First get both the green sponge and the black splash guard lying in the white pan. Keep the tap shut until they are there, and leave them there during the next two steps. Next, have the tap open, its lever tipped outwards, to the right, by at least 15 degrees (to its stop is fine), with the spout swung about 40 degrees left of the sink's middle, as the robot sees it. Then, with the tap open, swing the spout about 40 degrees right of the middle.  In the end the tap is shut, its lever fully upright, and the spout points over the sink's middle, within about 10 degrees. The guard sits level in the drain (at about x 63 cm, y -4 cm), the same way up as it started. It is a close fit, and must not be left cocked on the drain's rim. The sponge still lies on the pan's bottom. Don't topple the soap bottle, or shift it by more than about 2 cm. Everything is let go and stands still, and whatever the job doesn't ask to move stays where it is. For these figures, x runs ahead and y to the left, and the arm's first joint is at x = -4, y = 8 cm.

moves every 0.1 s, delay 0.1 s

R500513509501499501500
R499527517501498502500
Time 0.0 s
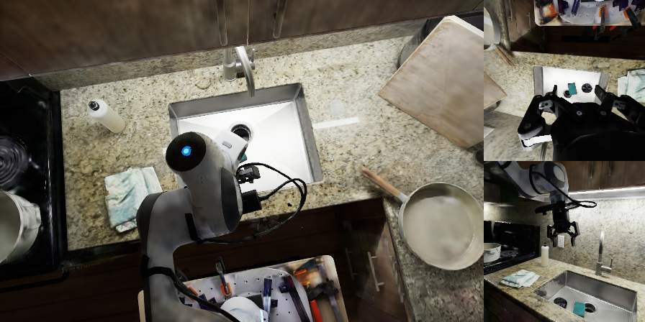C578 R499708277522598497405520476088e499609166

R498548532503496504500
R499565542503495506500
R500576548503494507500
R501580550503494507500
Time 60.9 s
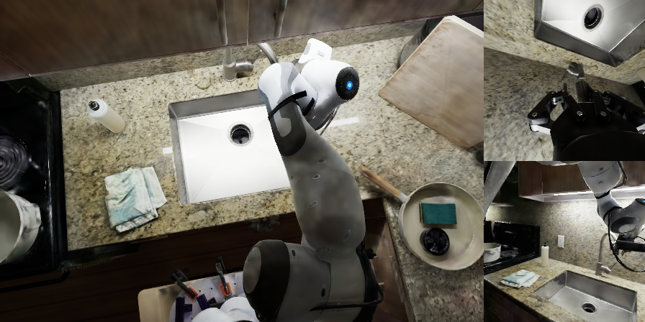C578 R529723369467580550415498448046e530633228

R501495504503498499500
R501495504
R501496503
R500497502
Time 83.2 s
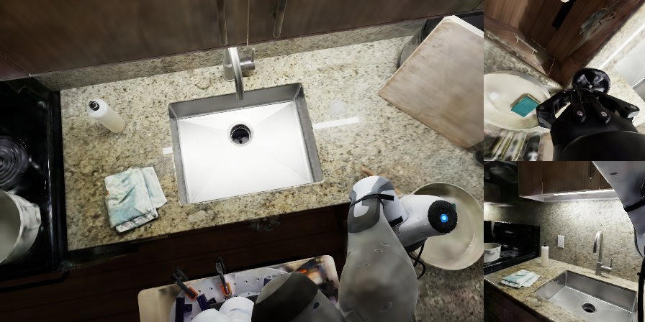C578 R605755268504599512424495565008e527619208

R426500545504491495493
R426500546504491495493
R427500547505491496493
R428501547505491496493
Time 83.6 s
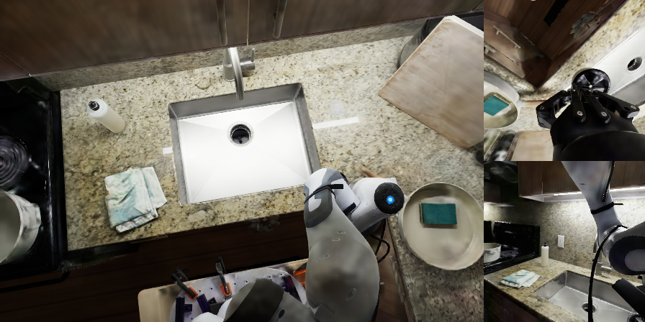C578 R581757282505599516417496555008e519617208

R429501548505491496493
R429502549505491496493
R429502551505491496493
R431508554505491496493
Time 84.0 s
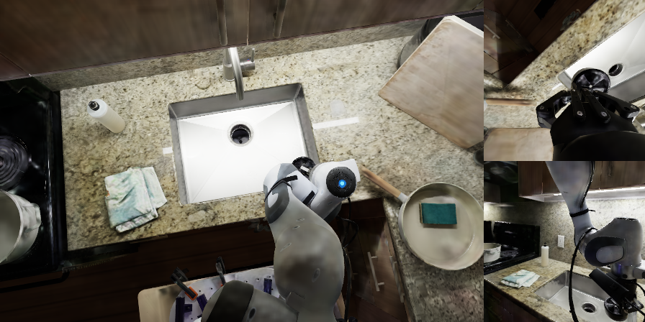C578 R560758293506598520412496546008e514616210

R433514557505490496493
R439527561505490496493
R445538566505490496493
R455551572505490496493
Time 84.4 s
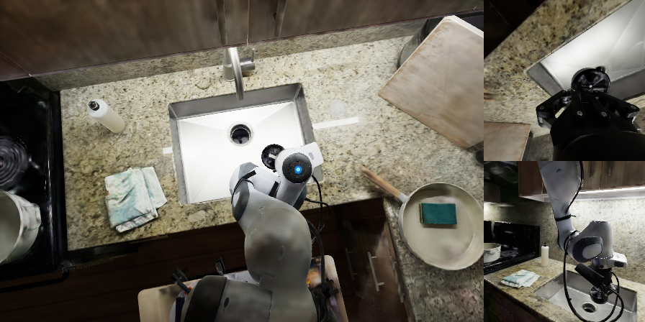C578 R537761306506597525406497535008e509619217

R462561576505491496493
R469569578505491496493
R473573579505491496493
R476578577504493497493
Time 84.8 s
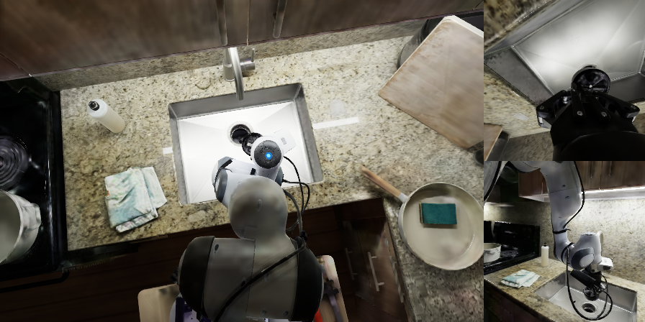C578 R522774322506595530403498524008e506630233

R477582575504495497493
R481580567503498498493
R483576560503499498493
R489561549503500498493
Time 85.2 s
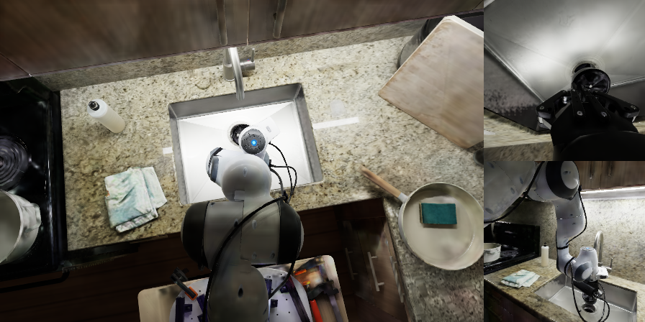C578 R513797338505595531402499518008e502650249

R495546540503501498493
R500529530503501498493
R502516524502501499493
R503509519
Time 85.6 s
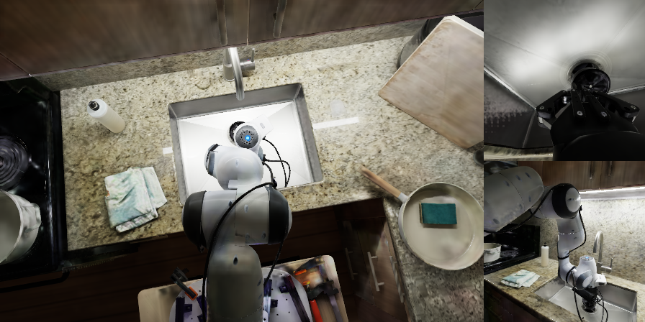C578 R511807344505595532402500517008e500662255

R502506515
R502506512
R502508511
R502508509
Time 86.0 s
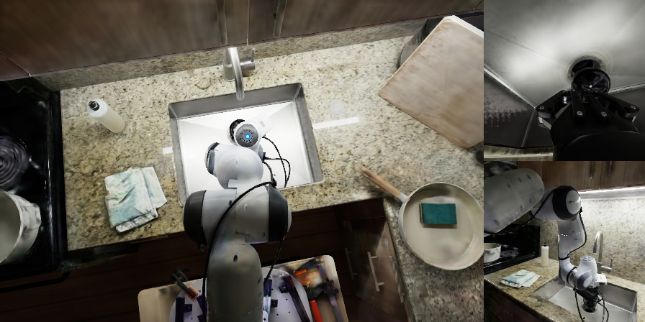C578 R511807346506594533402500518008e500663255

R501507507
R500504504
R499501502
hold
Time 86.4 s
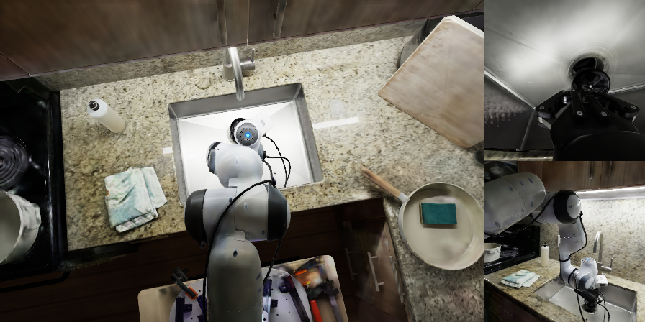C578 R512809349506594533402500518008e500666256

R499498499
R500498498
R501498497
R501498497
R500498497
R500498497
R500498497
R500498497
R500498497
R500498497
R500498497
R500498498
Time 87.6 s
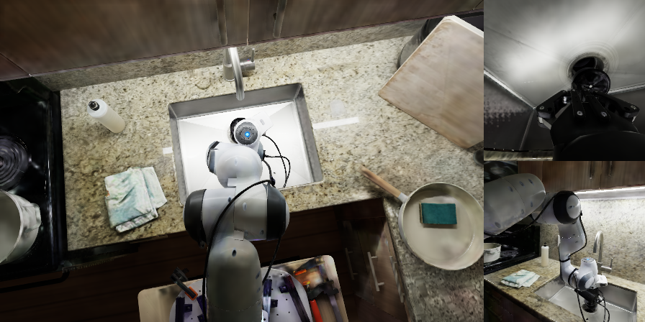C578 R512809349506594533402500518008e500666256

R500498498
R500498499
hold
hold
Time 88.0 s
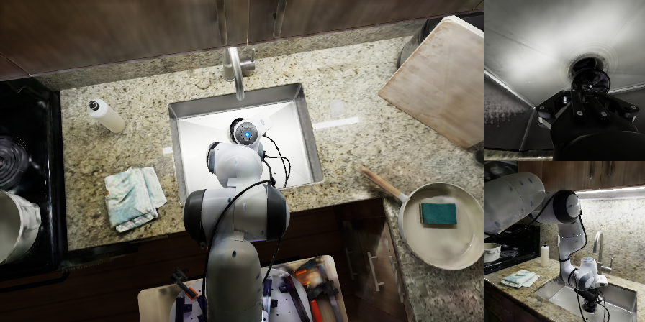C578 R512809348506594533402500518008e500666256

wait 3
R500506501
R500512501
R500515501
R500518501
R499519502
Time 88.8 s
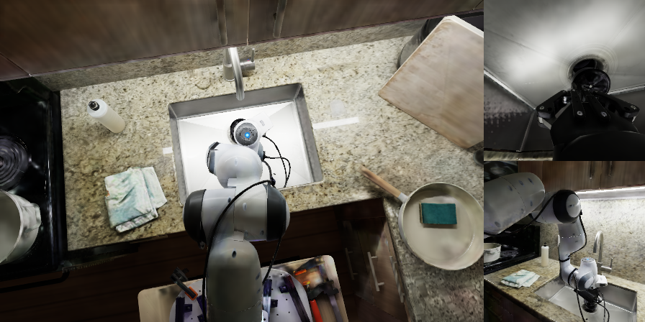C578 R512810347506595532402500518008e500666256

R499518504
R499516505
R499515506
R498514504503500500493
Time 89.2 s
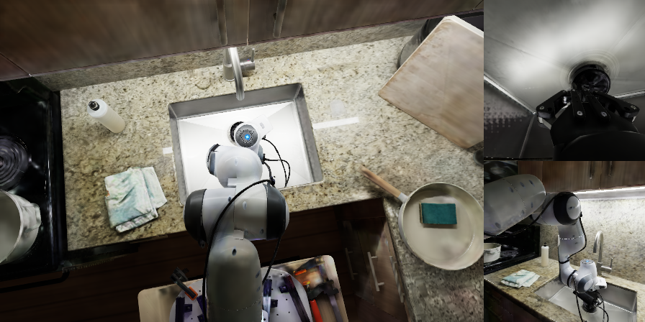C578 R512813345506595530402501518008e500667256

R497513502504500500493
R497512499504500500493
R496511496503500500493
R496510494501500500493
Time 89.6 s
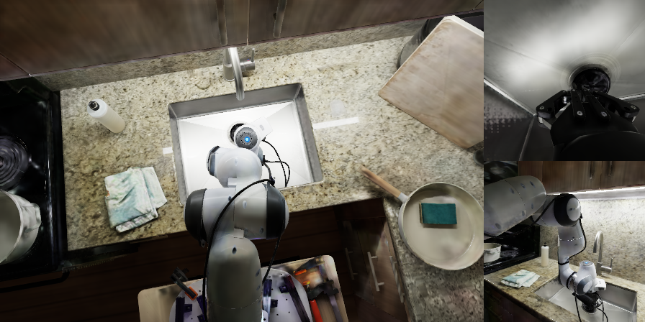C578 R512815344507595531402501518008e500668257

R495509494500500501493
R495510494495500501493
R495512494491500502493
R496513496486500503493
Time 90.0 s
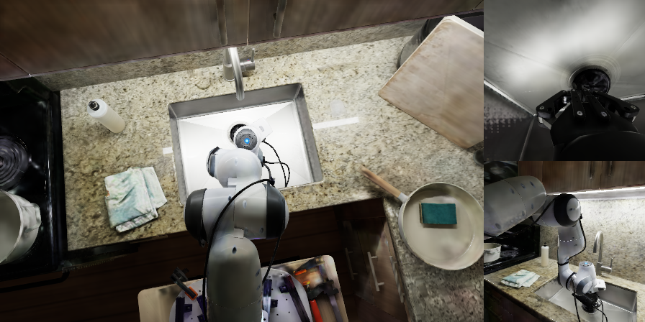C578 R512815344506595531402501518008e500668257

R496515497482500504493
R497516500481500504493
R497517503481500504493
R498517503486500503493
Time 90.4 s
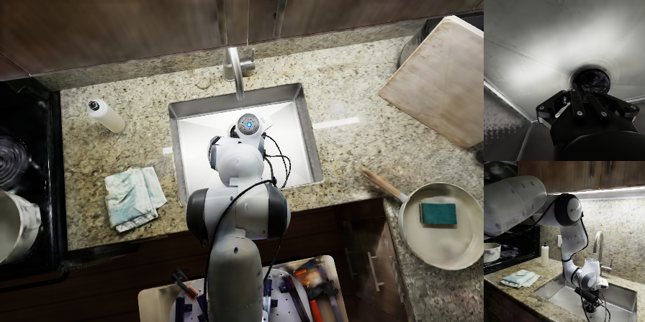C578 R512815344504599516402501519008e501669257

R498517503492500503492
R498517502496500502493
R497516502
R497516502
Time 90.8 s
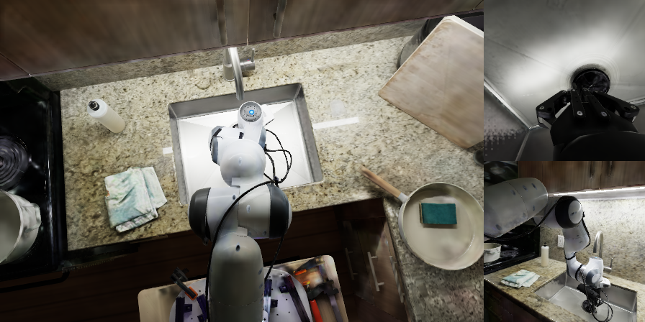C578 R512815345502600508402501519008e502670257

R497516502
R498515501
R498514501
R498514501
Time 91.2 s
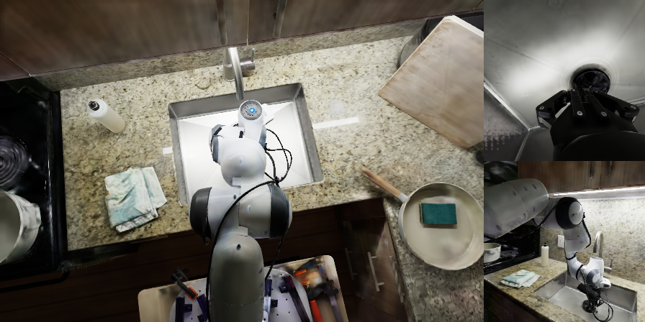C578 R512816345502600506402501519008e502671257

R498514501
R498514501
R498511501
R498507501
R499501502
R499495502
R499490504503499500493
R499484506506499499493
R498480509514499498493
R497477512522499496493
R495478508523500496493
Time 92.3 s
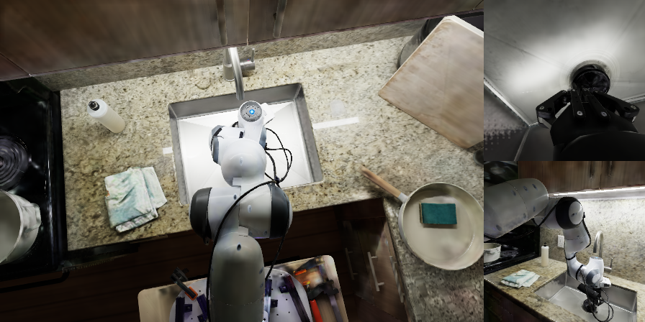C578 R512814348503599516402500519008e502670257

R494479503520500496493
R495481499514500497493
R498482499508501498493
R501482499505501498493
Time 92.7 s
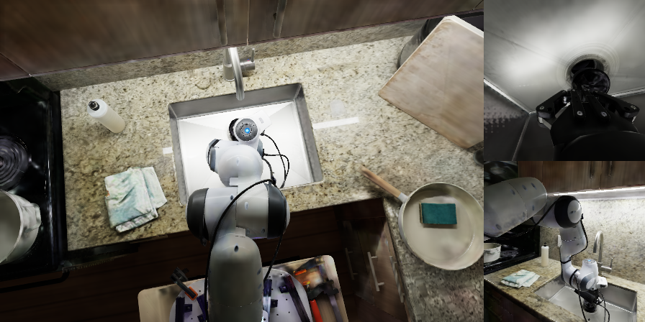C578 R510813349505595530402500517008e500670257

R502483500504502499493
R502483500503502499493
R502485499503502499493
R501488499
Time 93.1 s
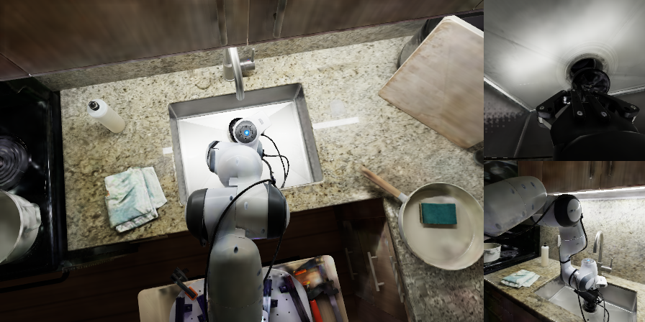C578 R511811350505595532402499518008e500668257

R500492498
R499496498
hold
hold
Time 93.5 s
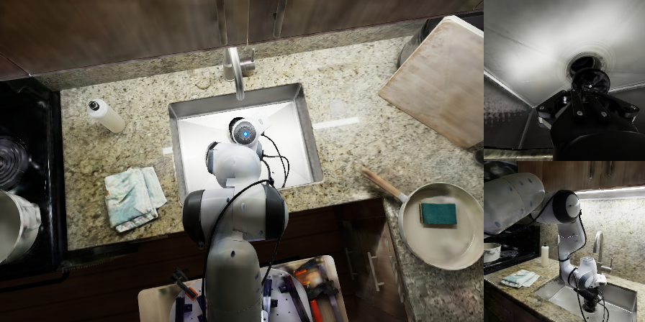C578 R510808349506594533402500519008e499666256

R501502502
R501502502
R501502502
R500502502
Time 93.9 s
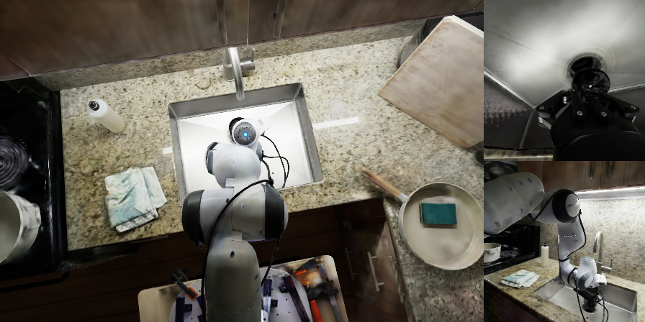C578 R511808349506594533402500519008e499666256

R500502502
R500502502
R500502502
R500502502
R500502502
R500502502
R500502502
R500502502
R500502502
R500501502
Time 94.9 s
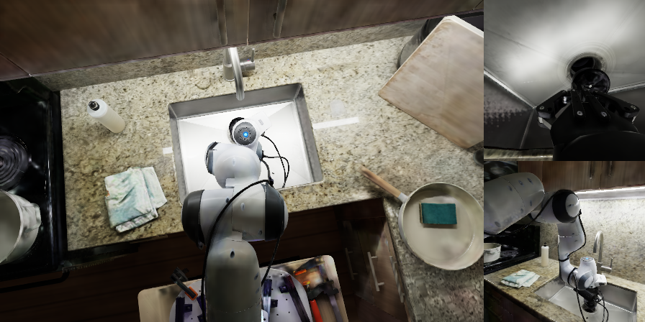C578 R511808349507594533402500519008e499666256

R500501502
hold
hold
hold
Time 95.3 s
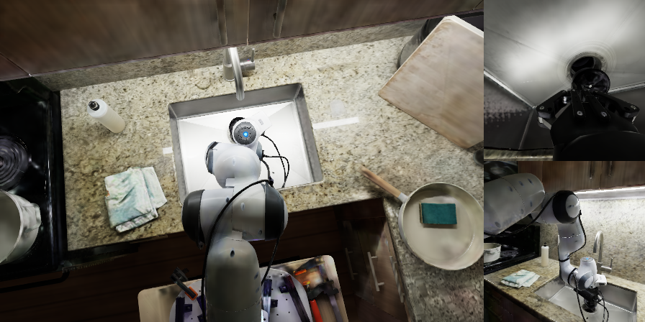C578 R511809349507594533402500519008e499666256

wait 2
R499505500
R499511500
R499514499
R499515499
R499513500
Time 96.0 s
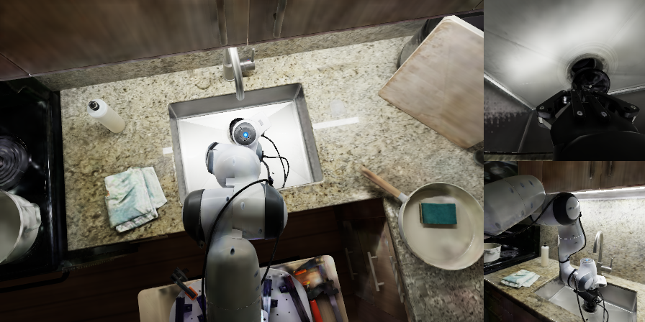C578 R511812348507594533402500519008e499668257

R499510501
R499508500
R498507499
R497506496
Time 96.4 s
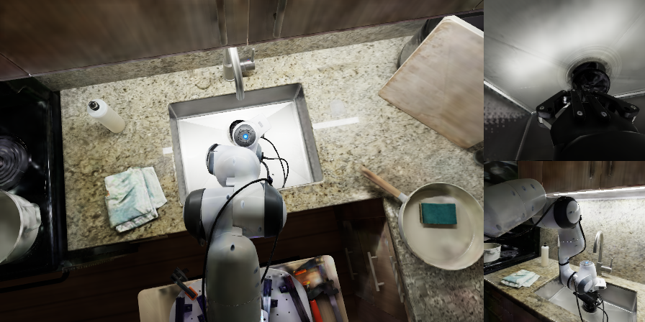C578 R511815348507594533402500519008e499671257

R497505493
R497504490
R497502487
R496501485499500500493
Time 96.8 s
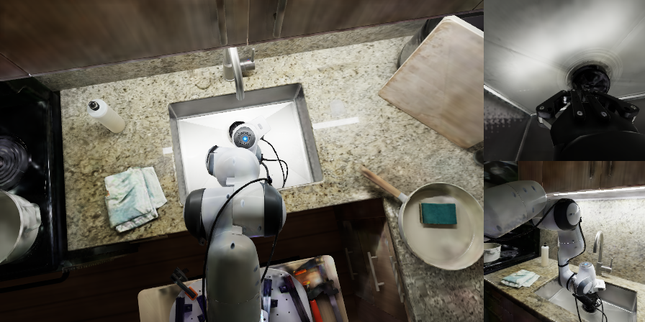C578 R510817347507594533402500519008e499672258

R496500484497500501493
R496500486493500501493
R497500488490500502493
R497501491485500503493
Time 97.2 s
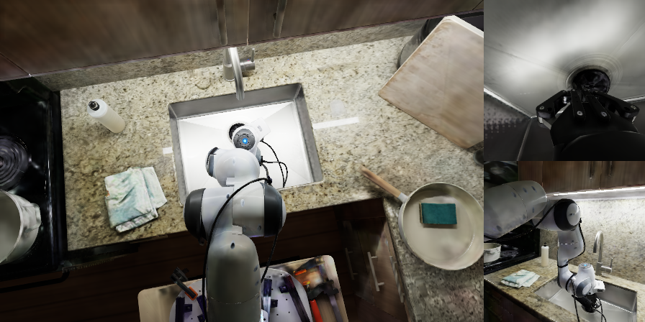C578 R510818345506595531402500519008e499672258

R497501495481500504493
R497503499480499504493
R498505502480499504493
R498505503486499503493
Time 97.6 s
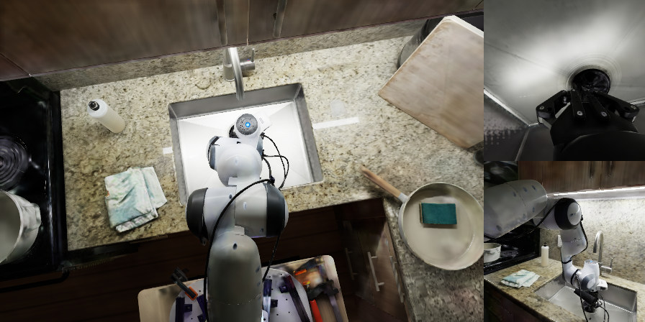C578 R510818345503599513402501519008e500672258

R498505503492499502493
R498506501496500501493
R498505499
R497504499
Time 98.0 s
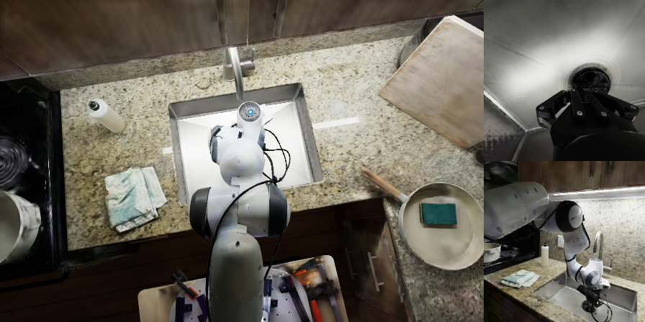C578 R511818346502600508402500519008e501673258

R497504499
R497504499
R497505499
R497505499
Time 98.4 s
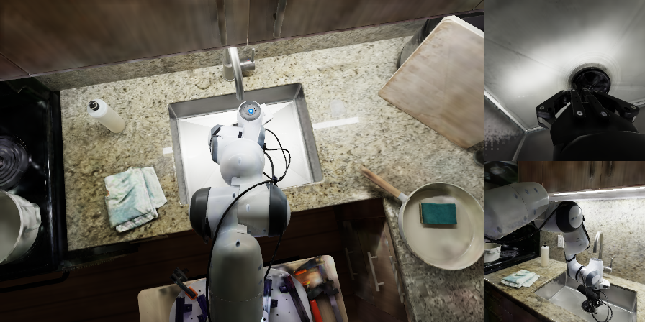C578 R511818346502600507402500519008e501674258

R497504499499500500522
R497503499499500500522
R497503499499500500522
R500502499499500500513
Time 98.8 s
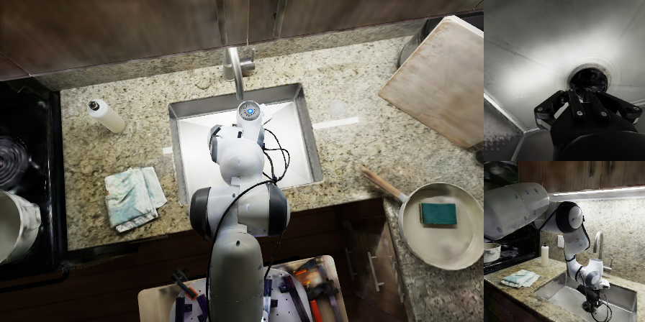C578 R509819346501600507402500518025e501674258

R504499499499500499505
R505497499
R505497498
R504498498
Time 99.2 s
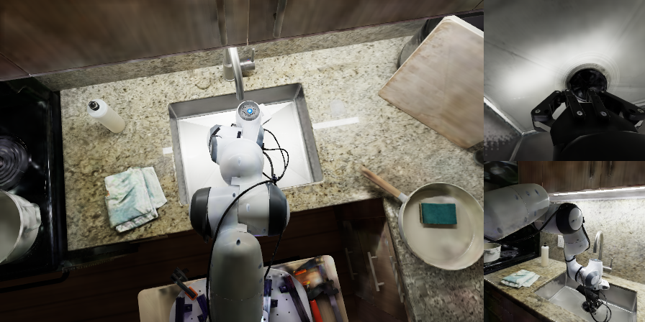C578 R509819346501600507402500518030e501675258

R502498498
R501498498
R500498498
R500498499
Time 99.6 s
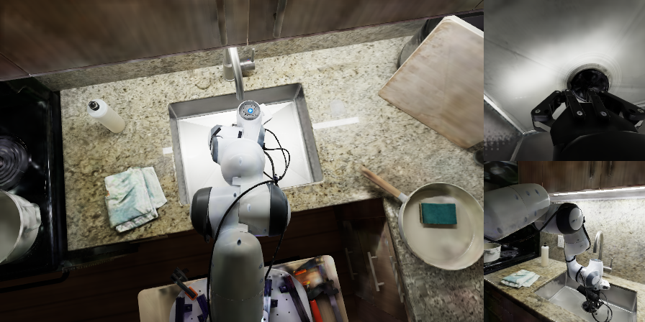C578 R510820346501600506402500518030e502675258

R500498499
R500498499
R500498499
R500498499
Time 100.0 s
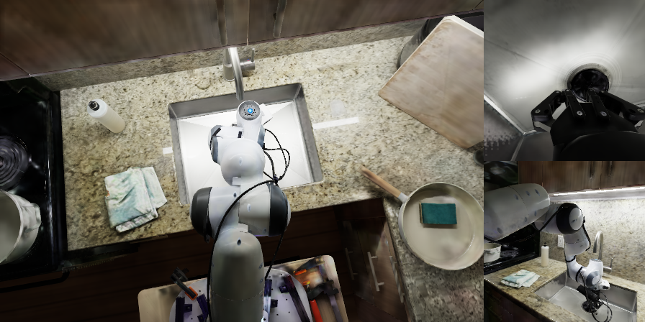C578 R510819346502600506402500518030e502675258

R500498499
R500498499
R500499499
R500499498
R500500498
R500500498
R500500498
R500500498
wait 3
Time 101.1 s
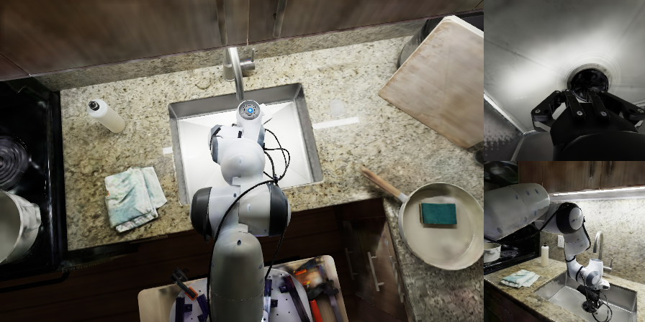C578 R510819346501600506402500518030e502675258

hold
R500489499503500500540
R501479497506500499540
R502462492509500499540
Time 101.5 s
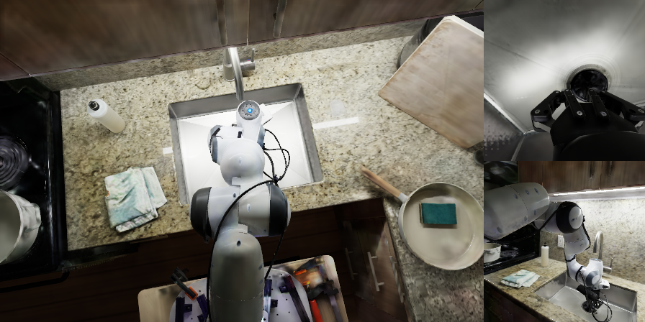C578 R510818346502600507402500518040e501671257

R502449486511500498540
R504437473509500499539
R505430461507500499530
R507426452505500499522
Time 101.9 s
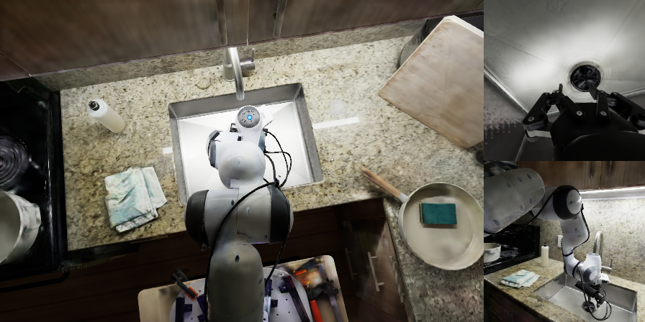C578 R511803342503599517402500519074e501658252

R507424447505500499513
R508424445505499499505
R507425445505499499500
R506436453504498499500
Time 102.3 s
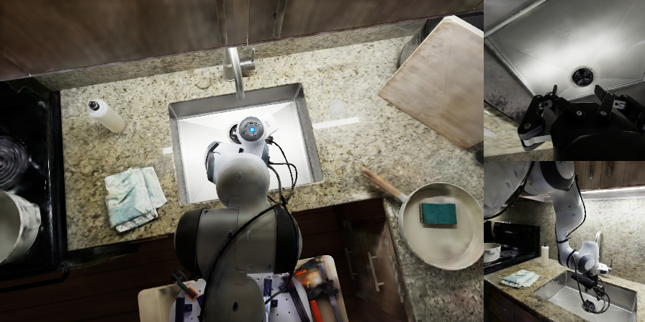C578 R513785330505598520402500520088e501640242

R505446462504498500500
R504465477504497500500
R503480490503497499500
R503491500503497499500
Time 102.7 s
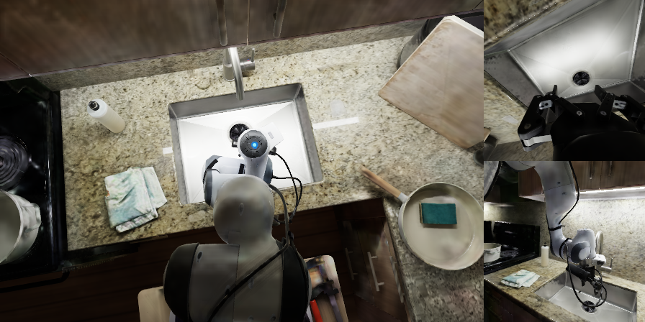C578 R514770318505598521402500521088e501626229

R504497506502497499500
R504499509503497499500
R504499511503497499500
R504499510502498499500
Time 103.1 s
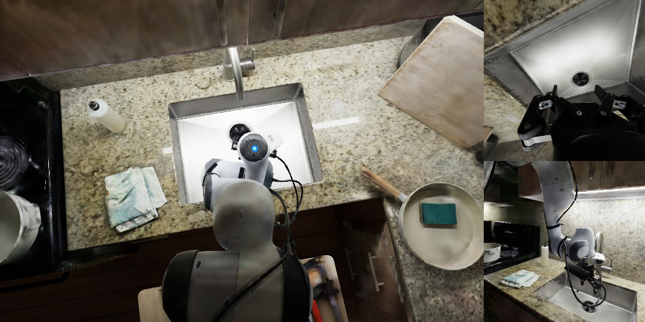C578 R514769316505597522402500520088e501624226

R503501508
R502501507
R502502506
R501502505
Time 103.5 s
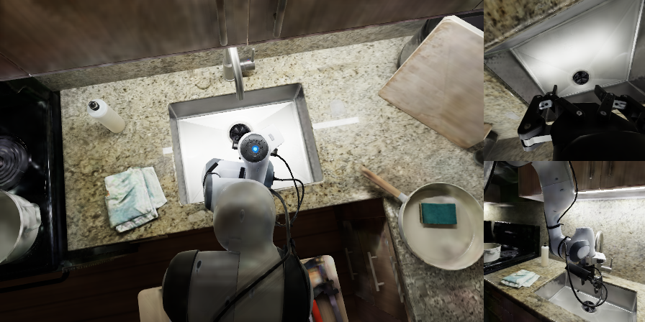C578 R514768317505597523402501519088e501624226

R501503504
R500503503
R500502501
R499501500
